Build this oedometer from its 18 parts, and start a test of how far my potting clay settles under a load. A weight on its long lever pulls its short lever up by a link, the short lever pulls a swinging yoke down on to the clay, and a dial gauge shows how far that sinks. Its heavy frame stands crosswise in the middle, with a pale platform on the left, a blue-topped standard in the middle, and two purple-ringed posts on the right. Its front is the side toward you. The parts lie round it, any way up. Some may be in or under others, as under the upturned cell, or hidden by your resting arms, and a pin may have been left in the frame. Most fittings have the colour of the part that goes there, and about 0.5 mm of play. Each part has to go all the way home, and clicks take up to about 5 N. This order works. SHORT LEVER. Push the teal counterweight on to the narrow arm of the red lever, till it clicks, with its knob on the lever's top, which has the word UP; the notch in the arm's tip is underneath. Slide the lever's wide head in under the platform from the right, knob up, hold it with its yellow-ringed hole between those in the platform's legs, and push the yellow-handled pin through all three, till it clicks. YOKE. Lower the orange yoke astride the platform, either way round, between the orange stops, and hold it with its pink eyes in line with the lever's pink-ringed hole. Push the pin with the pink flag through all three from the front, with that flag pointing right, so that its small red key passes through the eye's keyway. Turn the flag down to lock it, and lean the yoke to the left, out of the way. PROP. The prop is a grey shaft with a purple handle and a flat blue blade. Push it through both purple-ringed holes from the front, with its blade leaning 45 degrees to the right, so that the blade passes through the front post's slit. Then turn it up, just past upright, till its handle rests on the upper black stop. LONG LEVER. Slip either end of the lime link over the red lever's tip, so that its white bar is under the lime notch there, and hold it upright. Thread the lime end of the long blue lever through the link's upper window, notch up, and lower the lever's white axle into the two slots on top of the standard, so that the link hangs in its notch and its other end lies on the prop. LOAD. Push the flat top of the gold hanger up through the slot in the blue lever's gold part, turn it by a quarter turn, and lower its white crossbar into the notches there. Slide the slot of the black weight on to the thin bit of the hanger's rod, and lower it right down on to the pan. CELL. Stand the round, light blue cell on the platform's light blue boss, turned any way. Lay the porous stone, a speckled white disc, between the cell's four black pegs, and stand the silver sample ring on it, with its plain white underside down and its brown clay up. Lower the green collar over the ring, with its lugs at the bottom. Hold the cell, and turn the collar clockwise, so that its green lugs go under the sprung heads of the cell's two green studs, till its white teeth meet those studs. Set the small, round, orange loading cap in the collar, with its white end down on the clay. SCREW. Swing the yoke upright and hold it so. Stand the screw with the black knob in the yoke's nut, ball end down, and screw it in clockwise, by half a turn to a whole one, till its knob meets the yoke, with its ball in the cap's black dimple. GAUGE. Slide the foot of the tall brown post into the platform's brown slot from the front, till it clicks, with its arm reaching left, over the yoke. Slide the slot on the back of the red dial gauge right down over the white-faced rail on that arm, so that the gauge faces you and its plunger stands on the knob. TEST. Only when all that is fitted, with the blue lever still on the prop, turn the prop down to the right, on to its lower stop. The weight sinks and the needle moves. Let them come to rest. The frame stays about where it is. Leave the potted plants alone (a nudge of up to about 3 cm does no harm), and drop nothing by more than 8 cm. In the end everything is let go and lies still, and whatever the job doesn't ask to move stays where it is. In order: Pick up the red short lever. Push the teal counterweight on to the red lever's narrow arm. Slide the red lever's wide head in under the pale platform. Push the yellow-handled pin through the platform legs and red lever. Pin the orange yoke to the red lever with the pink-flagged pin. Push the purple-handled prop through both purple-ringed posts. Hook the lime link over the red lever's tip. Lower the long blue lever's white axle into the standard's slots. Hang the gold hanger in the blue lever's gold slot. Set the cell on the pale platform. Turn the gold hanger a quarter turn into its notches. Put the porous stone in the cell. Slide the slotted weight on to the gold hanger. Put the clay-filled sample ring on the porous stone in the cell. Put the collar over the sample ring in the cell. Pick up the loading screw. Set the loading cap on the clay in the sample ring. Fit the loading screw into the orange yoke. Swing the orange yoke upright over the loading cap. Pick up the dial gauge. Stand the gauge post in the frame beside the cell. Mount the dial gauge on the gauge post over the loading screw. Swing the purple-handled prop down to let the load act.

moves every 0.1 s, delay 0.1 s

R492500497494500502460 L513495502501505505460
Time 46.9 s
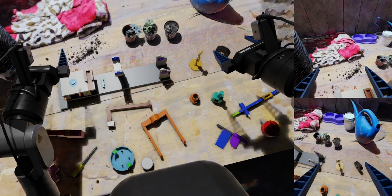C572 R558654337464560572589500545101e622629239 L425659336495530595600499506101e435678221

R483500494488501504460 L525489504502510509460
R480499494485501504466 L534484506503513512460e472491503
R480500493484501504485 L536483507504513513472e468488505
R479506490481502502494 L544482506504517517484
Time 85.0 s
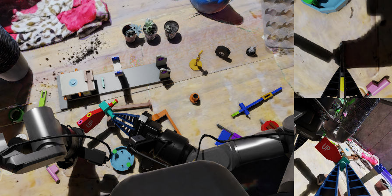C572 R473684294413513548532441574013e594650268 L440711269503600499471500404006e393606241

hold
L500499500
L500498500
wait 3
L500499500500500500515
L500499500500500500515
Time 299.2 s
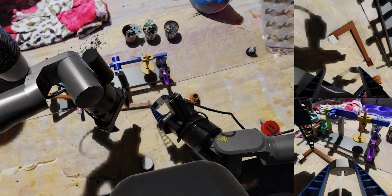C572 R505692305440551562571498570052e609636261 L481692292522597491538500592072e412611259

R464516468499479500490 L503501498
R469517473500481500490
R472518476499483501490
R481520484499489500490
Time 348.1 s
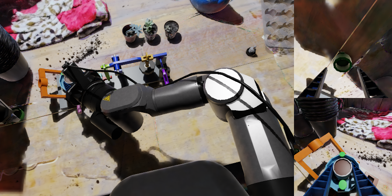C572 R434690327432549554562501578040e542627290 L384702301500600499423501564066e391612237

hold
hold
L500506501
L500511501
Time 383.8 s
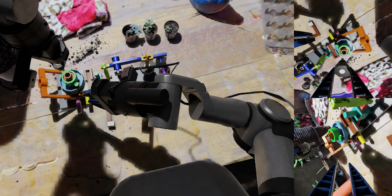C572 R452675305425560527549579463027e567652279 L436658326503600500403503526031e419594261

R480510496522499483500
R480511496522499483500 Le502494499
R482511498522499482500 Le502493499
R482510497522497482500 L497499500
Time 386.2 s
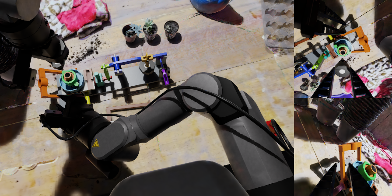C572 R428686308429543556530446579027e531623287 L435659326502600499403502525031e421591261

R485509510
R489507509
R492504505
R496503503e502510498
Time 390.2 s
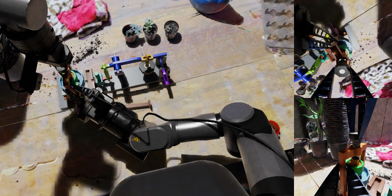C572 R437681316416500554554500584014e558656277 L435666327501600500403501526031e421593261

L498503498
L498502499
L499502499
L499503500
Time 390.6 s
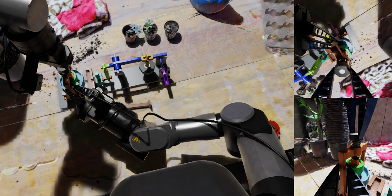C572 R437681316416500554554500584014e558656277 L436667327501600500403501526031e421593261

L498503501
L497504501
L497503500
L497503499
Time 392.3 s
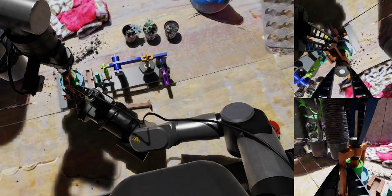C572 R437681316416500554554500584014e558656277 L435669327501600500403501526031e420594261

L500500500
hold
hold
hold
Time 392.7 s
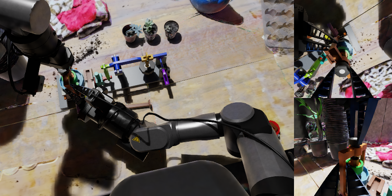C572 R437681316416500554554500584014e558656277 L435669327501600500403501525031e420594261

hold
L500502500500503500490
L500503500500506501490
L500503500500524501490
L500503500500541500490
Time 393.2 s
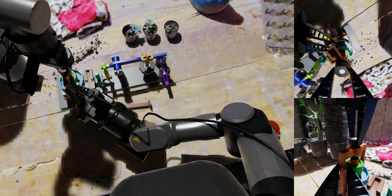C572 R437681316416500554554500584014e558656277 L435669327500600500407500536031e420594261

L500503500500544500490
L500503499500544500490
L500503500500545500490
L499503500499544500490
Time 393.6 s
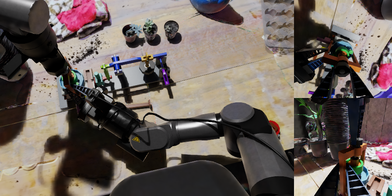C572 R437681316416500554554500584014e558656277 L436670327500600500450500586031e420596262

L500503500500544500490
L500503500500544500490
L499503500500545500490
L500503500500545500490
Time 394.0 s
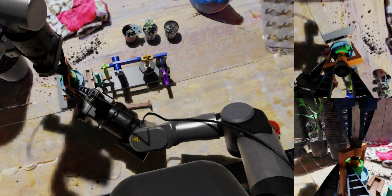C572 R437681316416500554554500584014e558656277 L436670327500600500516500599031e421598263

L500503501500544500490
L500503501500544500490
L500503500500544500490
L500503500500545501490
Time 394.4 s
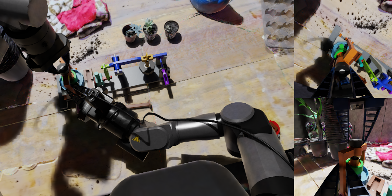C572 R437681316416500554554500584014e558656277 L436670327500600500575500567031e423599264

L500503501500545501490
L500503501500544500490
L500503501500544500490
L500503501500545500490
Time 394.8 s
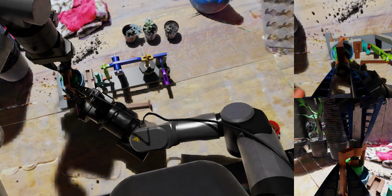C572 R437681316416500554554500584014e558656277 L436670326500600500600500504032e425601265

L500503501500545500490
L501503501500545500490
L501502500500534500490
L501502500501524500490
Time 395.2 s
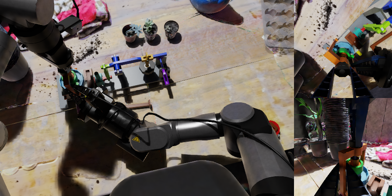C572 R437681316416500554554500584014e558656277 L435671326500600500582500443032e426601266

L500502500501521500490
L500502501500521500490
L501502501500521500490
L501502501500520500490
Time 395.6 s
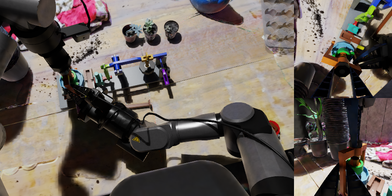C572 R437681316416500554554500584014e558656277 L435671326500600501559501419032e425601265

L501502500500520500490
L501502500500521500490
L501502500500521499490
L500502500500521499490
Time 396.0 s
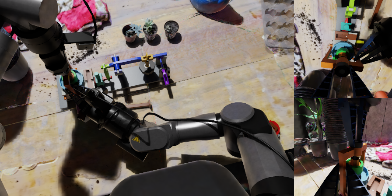C572 R437681316416500554554500584014e558656277 L435671326500600500532500405032e425601265

L500502500500512500490
hold
hold
hold
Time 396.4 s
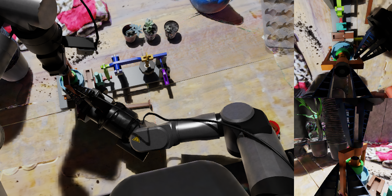C572 R437681316416500554554500584014e558656277 L435671326500600500518500402032e424601265

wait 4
L500502501500500500514
L500502501500500500513
L500501500500500500511
L501500500
hold
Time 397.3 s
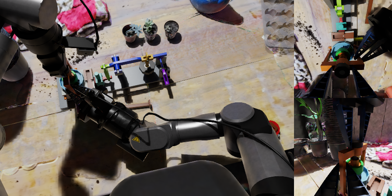C572 R437681316416500554554500584014e558656277 L435671326500600500518500402043e424602265

hold
L500499500501477500500
L500499500501455500500
L500499500500449500500
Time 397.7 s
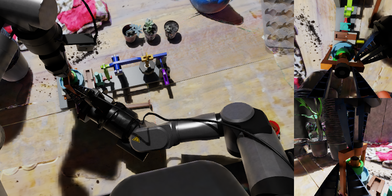C572 R437681316416500554554500584014e558656277 L435672326500600501541501409043e424601265

L501499501500449500500
L502499500500450500500
L502499500500449500500
L502499501501449500500
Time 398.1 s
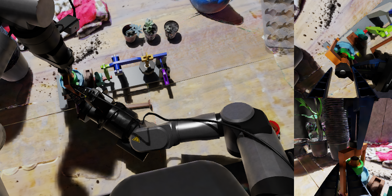C572 R437681316416500554554500584014e558656277 L435672326499600500593501464043e425601265

L501499501501449500500
L500498500500472500500
L500498500500494500500
L502499500500500499460
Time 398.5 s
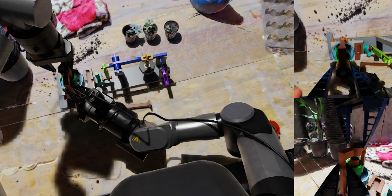C572 R437681316416500554554500584014e558656277 L435671326499600500598501518043e424601265

L502499500500500499460
L501499500500500500470
L501499500500500500470
L501499500500500500470
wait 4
L500500500500503500490
L500500500500506500490
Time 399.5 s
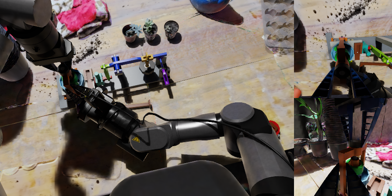C572 R437681316416500554554500584014e558656277 L436671326499600500598501517032e424601265

L500500500500514500490
L500501500500521500490
L500501500500524500490
L500501500500525500490
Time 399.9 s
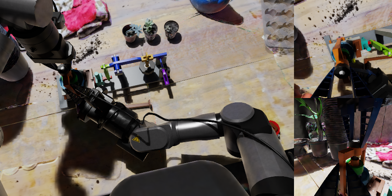C572 R437681316416500554554500584014e558656277 L436671326499600501600501494032e425601265

L500500500500500500490
L500500500500500500490
L500500500500507500490
L500500500500503500490
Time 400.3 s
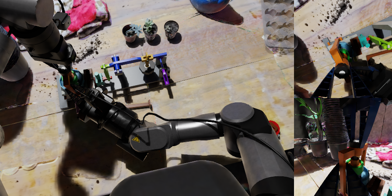C572 R437681316416500554554500584014e558656277 L436671326499600501598501481032e425601265

hold
hold
R500500500500500500514 L499500500500500500514
R500500500500500500513 L499500500500500500513
R500500500500500500511 L500500500500500500511
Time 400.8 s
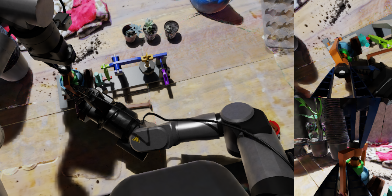C572 R437681316416500554554500584019e558656277 L436671326499600501598501480037e425601265

hold
hold
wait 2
R510500493
R520500487
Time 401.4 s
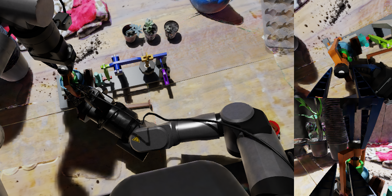C572 R438681316416499554554500584026e559656277 L436671326499600501598501480043e425601265

R528503484497502499500
R530503485494503499500
R534501492486508499500 L502487499500499500500
R538500499480514498500 L504474499499497499500
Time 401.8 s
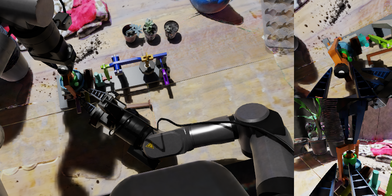C572 R449681312419504558558505581026e568656276 L436671326499600500598501480043e425600265

R538495501479516498500 L518467496498487497500
R538495501478516498500 L532470491496478496500
R540495502478516498540 L542479487495476495500
R540492503479515498540 L544485486495475494500
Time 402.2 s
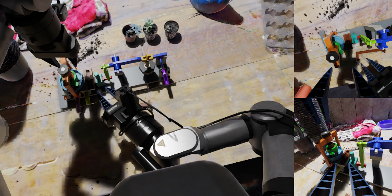C572 R466681313435529571576524560032e575652277 L444660323504600496600497504043e429596266

R543491504479515497535 L546492483495475494485
R546489506480515497517e515485504 L545495483495475495485e497487495
R549488506482514497507e521482502 L543502484495475495491e497490496
R553489506482513497500 L538507485494474496500
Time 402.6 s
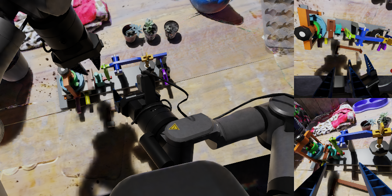C572 R484679315454554570588534533073e581645279 L464657317515599492590490543029e429593265

R554488507484510497500 L533515486494475495500
R554486509487509497500 L529522487494475495500
R554488509487509497500 L522531489494474495500
R554489508486509496500 L519537490494474495500
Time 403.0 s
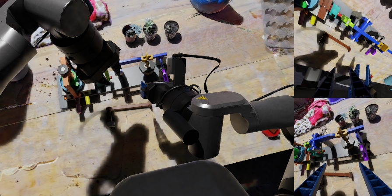C572 R506676317467573560594533511074e593633278 L477663313525597493565489575029e425593263

R555489509487509496500 L513544491493474495500
R555489509487509496500 L511547492493474495500
R556490508486510496500 L508545493494476496500
R556490508486510497500e519479483 L507541493495479496500
